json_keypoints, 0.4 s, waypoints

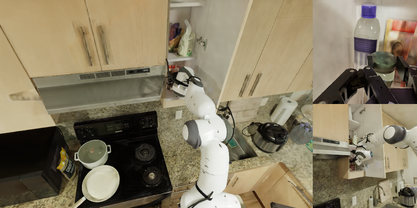R 867 -73 767, 96 20 -20, 20 -98 2, 41. Camera -218 289 1463, 74 -16 -65, -21 -98 0
{"arm": {"points": [751.7, -96.2, 790.1, 860.8, -43.0, 766.0, 873.1, -102.4, 767.2]}}

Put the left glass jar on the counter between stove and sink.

{"arm": {"points": [763.4, -94.6, 785.8, 876.0, -59.6, 760.9, 880.2, -79.4, 760.8]}}
